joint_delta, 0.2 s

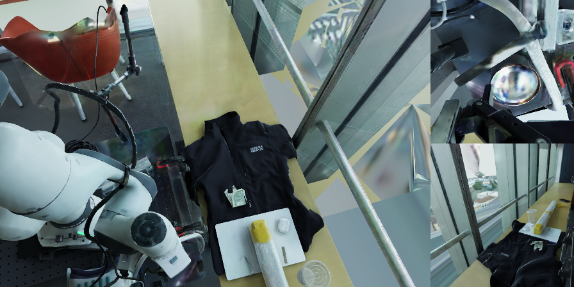R joints -16 -4 -21 -171 -6 168 -12, 253 -181 201, -1 0 -100, 33 94 0, 85. Camera 361 -319 1133, 11 44 -89, 97 -25 0

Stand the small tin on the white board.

R505500494502513503483500
